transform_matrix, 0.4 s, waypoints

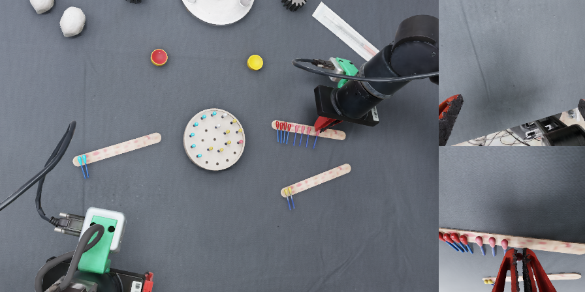R 396 -165 25, -33 16 -93, -13 -98 -13, 3. L 198 193 122, 11 -23 -97, -23 -95 20, 99. Camera 300 191 719, 9 -24 -97, -3 -97 24
right matrix: 0.935 -0.132 -0.328 0.396 -0.081 -0.983 0.165 -0.165 -0.345 -0.127 -0.930 0.025; gripper: 0.003
left matrix: 0.966 -0.232 0.112 0.198 -0.202 -0.953 -0.227 0.193 0.159 0.197 -0.967 0.122; gripper: 0.099

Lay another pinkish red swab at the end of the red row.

right matrix: 0.936 -0.133 -0.327 0.396 -0.082 -0.983 0.164 -0.164 -0.343 -0.127 -0.931 0.022; gripper: 0.018
